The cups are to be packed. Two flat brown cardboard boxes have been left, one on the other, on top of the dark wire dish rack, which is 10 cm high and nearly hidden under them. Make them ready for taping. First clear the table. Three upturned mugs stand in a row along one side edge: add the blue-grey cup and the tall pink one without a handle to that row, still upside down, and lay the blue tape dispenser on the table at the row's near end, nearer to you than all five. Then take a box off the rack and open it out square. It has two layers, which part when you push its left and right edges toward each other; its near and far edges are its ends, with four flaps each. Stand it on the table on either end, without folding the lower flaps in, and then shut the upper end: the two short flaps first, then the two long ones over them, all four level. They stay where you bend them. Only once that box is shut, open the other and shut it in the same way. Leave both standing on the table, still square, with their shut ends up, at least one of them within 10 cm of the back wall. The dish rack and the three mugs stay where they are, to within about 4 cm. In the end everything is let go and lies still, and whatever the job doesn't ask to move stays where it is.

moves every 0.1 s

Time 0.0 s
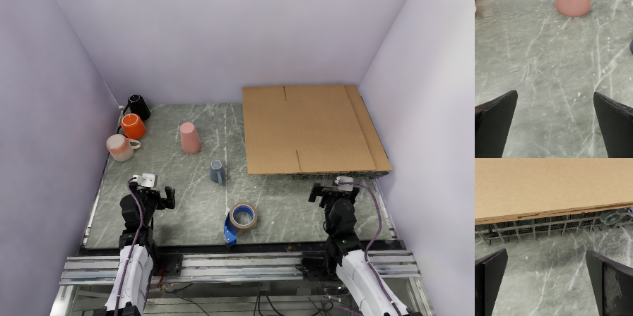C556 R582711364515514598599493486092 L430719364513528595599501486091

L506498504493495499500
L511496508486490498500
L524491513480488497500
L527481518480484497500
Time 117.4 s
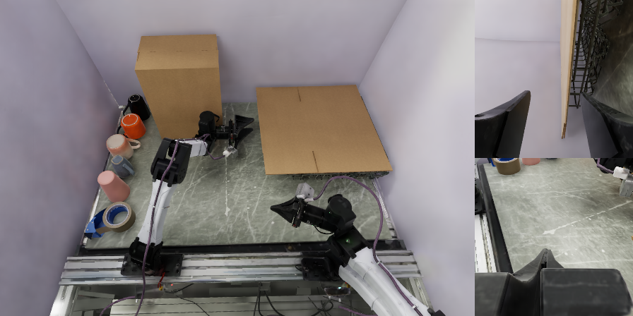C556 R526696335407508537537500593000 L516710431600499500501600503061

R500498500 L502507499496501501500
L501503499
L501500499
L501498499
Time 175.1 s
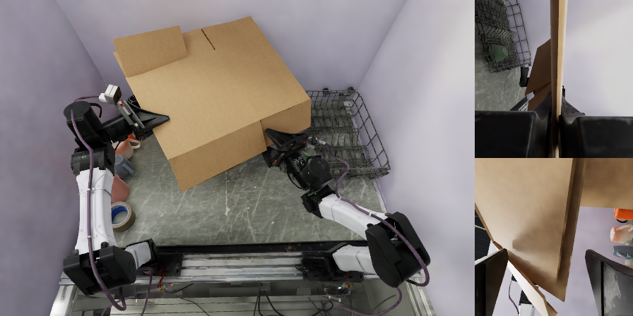C556 R522663381449481584486598514090 L452634375577503564520404481004

R516469484499501501495
R517465481501500501495
R514470489501501501480
R510473497500501501483
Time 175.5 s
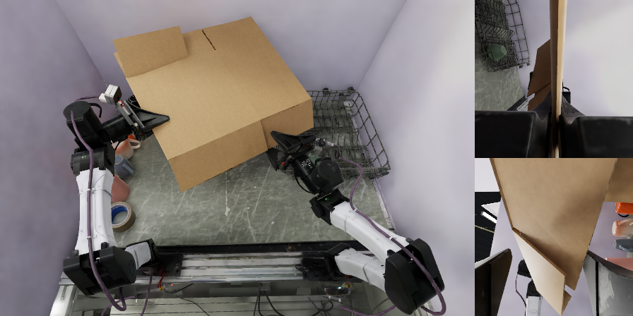C556 R525658375448484584488599512077 L452634375577503563518403482004

R508470500502501502464 L499501502
R509464501505502503474 L499501502
R509461499507502505464 L499502502
R509455498510502506480 L500503501
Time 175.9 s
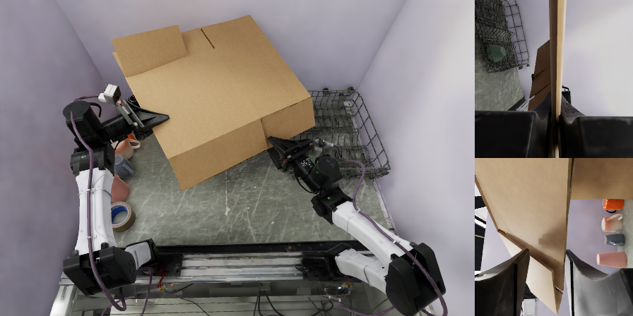C556 R526662375447493584492600504036 L452633375577503564519403482004

R509453498512502507480 L500503501
R509448498513502507492 L500504500
R509447498514502508494 L500504500
R508446497515502508500 L501504500
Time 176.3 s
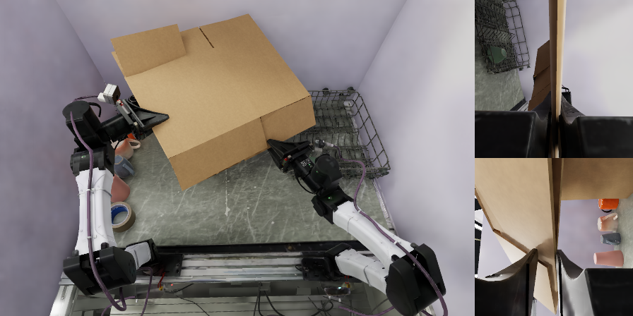C556 R526663376447495585493600501023 L451633376576503565519404482004

R508446497515502508477 L501504499
R508446497515502508477 L501504499
R507449497514501508482 L502503498
R502472497508500505493 L509502492497507497497
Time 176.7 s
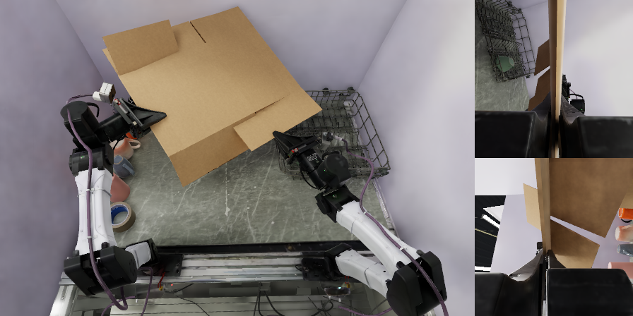C556 R529650375450482585489598514003 L449634378573503569523405479004

R498497500501499503500 L509502492496507496497
R498497500501498503500 L508503492495507497497
R498497500501499503500 L508503493495506497497
R498497500501498503497 L508504493495506497497
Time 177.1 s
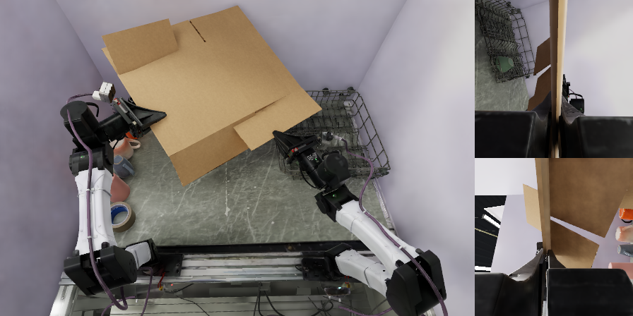C556 R529650376450482585488598514003 L449633378573502568523405478004

R498497499 L508504493495506497497
R498497498 L507504493495506497497
R498497498 L507504492495506497497
R498497497 L508504493495506497497
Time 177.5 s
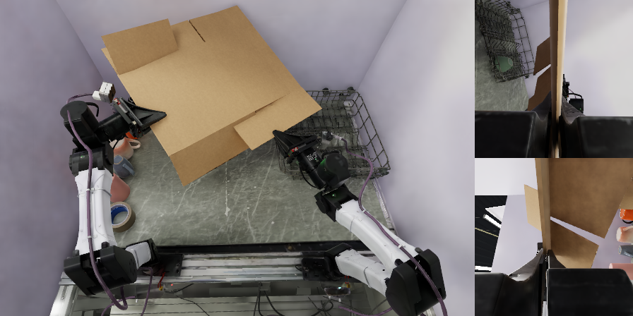C556 R529650376450481585488598515003 L449633378573502568523405478004

R498498497 L508504493495506497497
R498498497 L507505493495506497497
R498498497 L507505493495506498497
R498499497 L507505493496506498497
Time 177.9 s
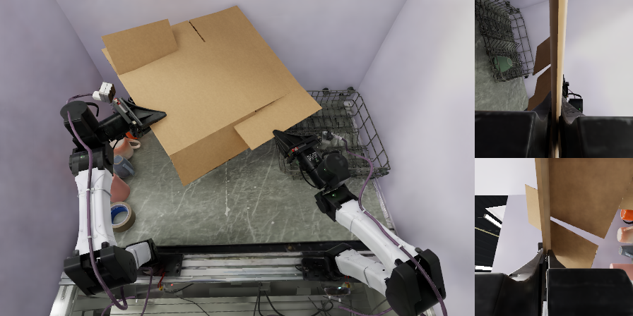C556 R529649376451481585488598515003 L449633378573502568523405479004

R498499497 L507505493496506498497
R498499498 L508505493496506498497
R498499498 L507505493496506498497
R498499497 L507505493496506498497
R501497493507499505497 L507505493496506498497
R504494488513499509497 L507505493496506498497
R507499486517499511497 L507505493496506498497
R508502484518499511497 L506505494496505498497
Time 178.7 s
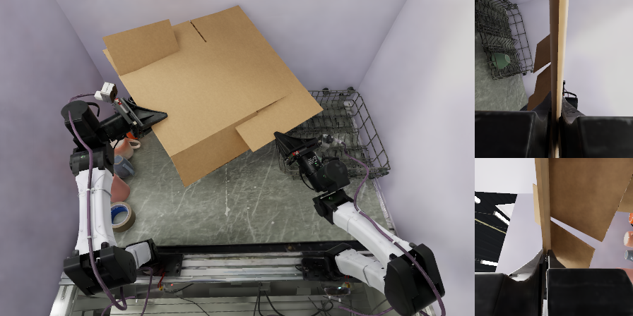C556 R530651375453471583482596524003 L451633376575502566521405478004

R505509488512499508497 L504505496496503498497
R503515491507499505497 L501505499496501499497
R501512494503498503497 L499503501
R500510495500498501540 L498501502
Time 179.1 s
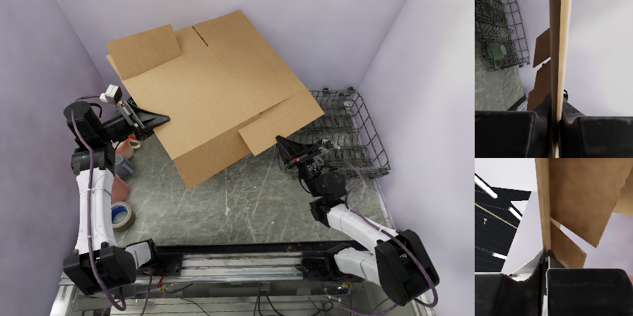C556 R531653373455461580477592532003 L452634375578503562519404481004

R499509496499499500540 L497500504
R499511498498500498540 L496499505502497501497
R498522505494502494540 L490497512504491501497
R498529509491503492540 L487497516504488502497
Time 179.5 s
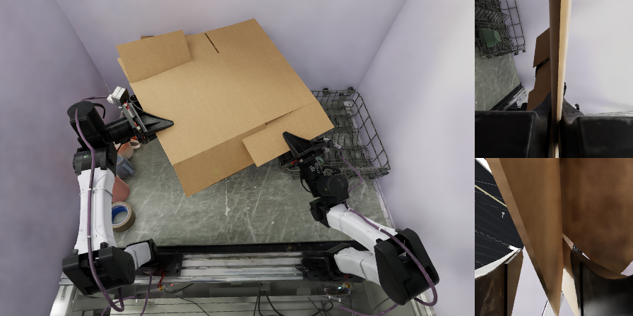C556 R532647370455451575468587537068 L455635371583503555516403482004

R497532510490503491534 L488496516504489502497
R497531510490503491512 L489495514504490501497
R497529510491503492506 L491495512504492501497
R498523509492502494500 L495495508503494501497
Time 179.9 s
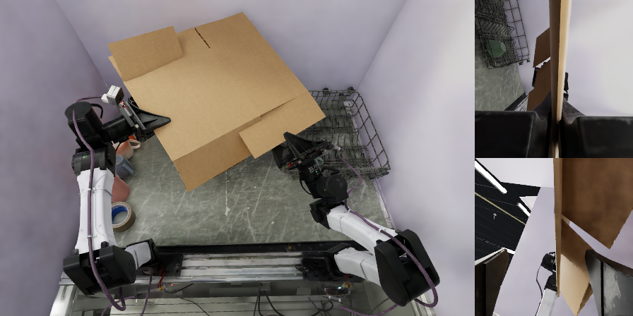C556 R531651371454457577473590534090 L452635375579503562519404481004

R499517507494502496500 L498497504501497500497
R499511505496501498500 L500498501
R500512507 L501498499
R500512508 L501498498
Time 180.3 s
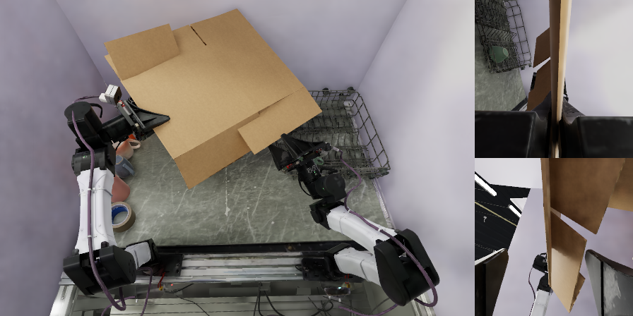C556 R530656372453462580477592530090 L452635376577503564520404481004

R501514509 L501498498
R502507505 L501498498
R504499502504500502500 L502498498
R504494501505500503500 L501498498
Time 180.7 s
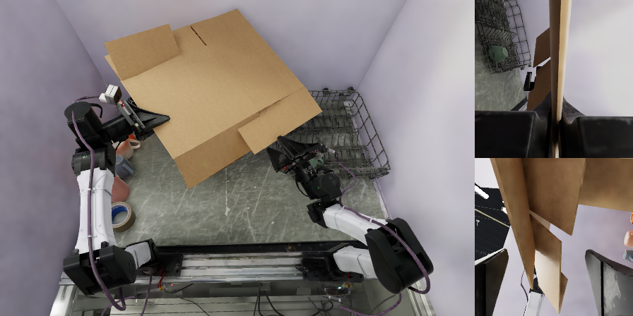C556 R529661375452466581478594527090 L452635376577503564519404481004

R504497502505500503500 L501498498
R504500503504500502500 L500498499
R504501503504500502500 L501499498
R505498503504500503500 L501499498
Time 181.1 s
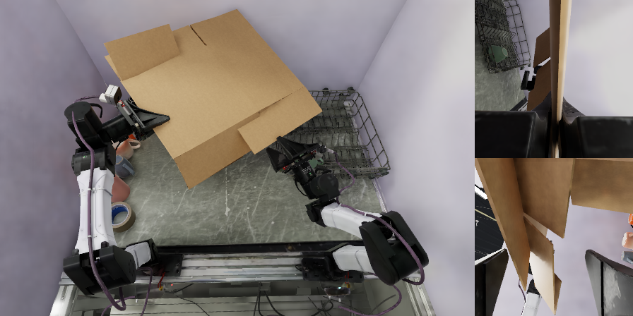C556 R530664376453466581478594527090 L452635376577503564519404481004

R504495501504500503500 L501499499
R504493500504499503500 L501499499
R504491498504499503500 L501499499
R504492498504499503500
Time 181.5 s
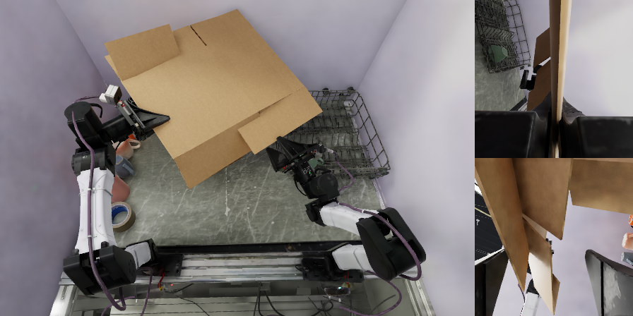C556 R530664376453465581478593528090 L452635376577503564519404481004

R504493499503500503500
R504494499503500502500
R503495500502500502500
R502496499
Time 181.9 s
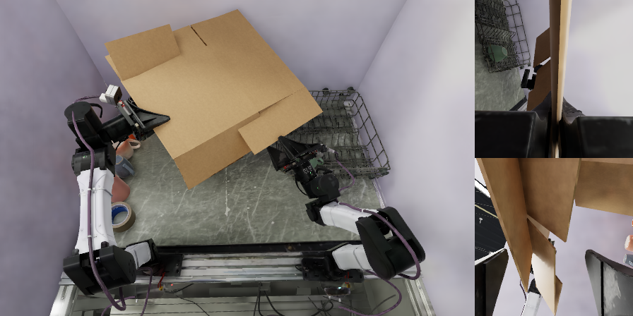C556 R530663376453462580477592531090 L452635376577503563519404481004

R500498499
hold
hold
hold
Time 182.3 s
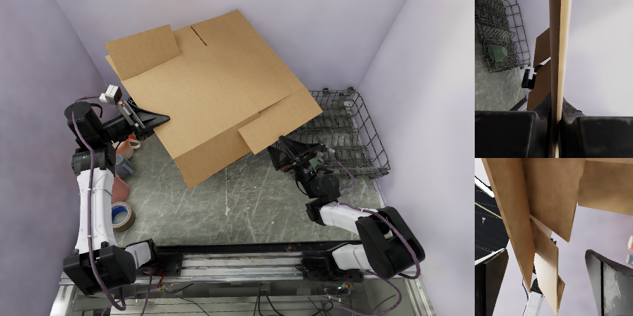C556 R531662376454461580476592531090 L452635376577503563519404481004

hold
R497498503500494498500
R495495505500489497500
R494489512501489497500
R492481518502491498500
